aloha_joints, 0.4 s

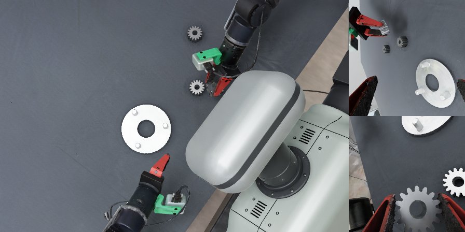R joints 9 115 -43 -8 -38 12, 245 -153 97, -8 72 -68, 74 -42 -53, 42. L joints -9 114 -28 39 34 77, 225 105 155, 9 -81 -58, -20 56 -81, 81. Camera 166 137 1205, 10 -14 -98, -81 -59 0
[-0.150, 1.995, -0.497, 0.676, 0.588, 1.338, 0.87, 0.160, 2.012, -0.756, -0.141, -0.661, 0.217, 0.46]

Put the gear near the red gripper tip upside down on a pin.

[-0.136, 2.086, -0.589, 0.593, 0.502, 1.905, 0.86, 0.172, 2.184, -0.737, -0.283, -0.568, 1.138, 0.00]
